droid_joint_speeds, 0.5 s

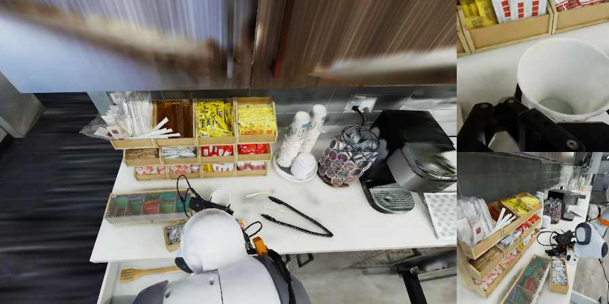R joints -6 12 15 -146 -142 138 -21, 548 29 76, 81 -25 -53, -29 -96 0, 81. Camera 160 -2 943, 61 0 -79, 1 -100 1

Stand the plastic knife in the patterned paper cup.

[0.00, 0.00, 0.00, 0.00, 0.00, -0.01, 0.00, 0.09]
